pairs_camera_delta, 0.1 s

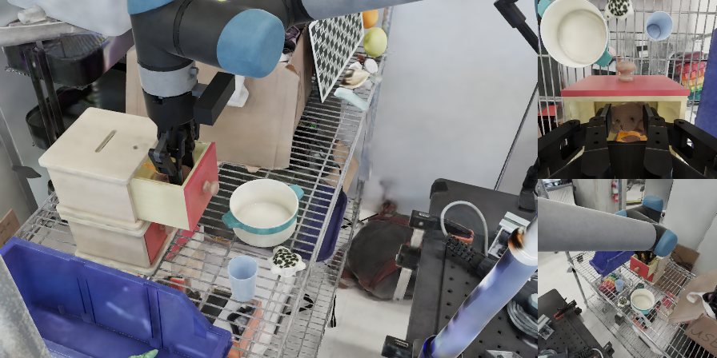R -135 -16 834, -1 74 67, -29 64 -71, 33. Camera 741, 0 -74 -67

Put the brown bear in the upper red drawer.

position x=+1 y=+3 z=+3 rotation rx=+0.0 ry=+0.1 rz=-0.2 grip=-33
